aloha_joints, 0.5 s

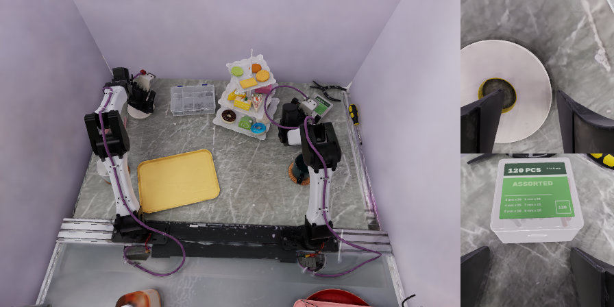R joints 10 132 69 41 52 17, 538 -344 26, 69 -69 -22, -71 -71 -1, 90. L joints 12 138 115 -39 21 35, 551 382 28, 51 -26 -82, -47 -88 -1, 57. Camera -161 -13 972, 46 1 -89, 4 -100 1
[0.216, 2.412, 2.011, -0.680, 0.375, 0.609, 0.64, 0.172, 2.304, 1.211, 0.722, 0.915, 0.301, 1.00]

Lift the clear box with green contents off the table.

[0.211, 2.410, 1.977, -0.649, 0.367, 0.599, 0.64, 0.145, 2.345, 1.246, 0.732, 0.883, 0.280, 1.00]
